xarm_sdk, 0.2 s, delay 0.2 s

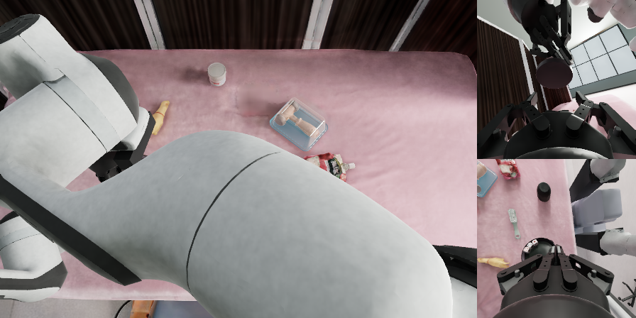R 422 156 270, -23 -15 -96, -96 18 21, 4. L 465 158 198, 32 -86 40, -85 -45 -27, 85. Camera 224 -40 862, 39 1 -92, -3 -100 -2
right.set_servo_cartesian([422.4, 155.9, 270.3, 167.9, -10.7, -98.3])
right.set_gripper_position(41)
left.set_servo_cartesian([464.9, 158.3, 198.3, -34.2, -60.9, 148.5])
left.set_gripper_position(849)

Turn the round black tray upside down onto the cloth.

right.set_servo_cartesian([423.7, 155.4, 271.1, 167.8, -10.5, -98.5])
right.set_gripper_position(0)
left.set_servo_cartesian([464.5, 162.8, 208.4, -31.1, -59.2, 145.4])
left.set_gripper_position(846)
